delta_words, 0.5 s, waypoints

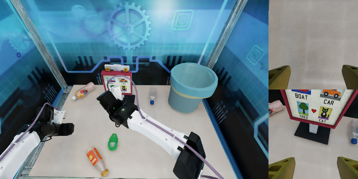R -90 541 430, -8 57 82, 98 -10 16, 55. L -407 674 343, -6 88 47, 100 4 5, 70. Camera 807, -1 72 69, 100 1 0

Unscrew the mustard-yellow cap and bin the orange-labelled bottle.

R left 32 down 48 near 55 tipnear 11 ccw 8 tipright 3 open 23 L right 8 away 7 tipaway 1 cw 4 tipright 2 close 1
